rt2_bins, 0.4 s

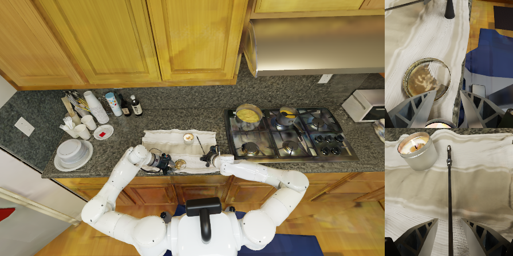R 500 -66 55, 63 29 -72, 16 -96 -25, 28. L 423 142 60, 9 -64 -76, -99 -13 -1, 30. Camera -109 32 1116, 63 -2 -78, -6 -100 -2

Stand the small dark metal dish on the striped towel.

0 133 123 163 128 128 128 156 130 109 107 128 128 128 157
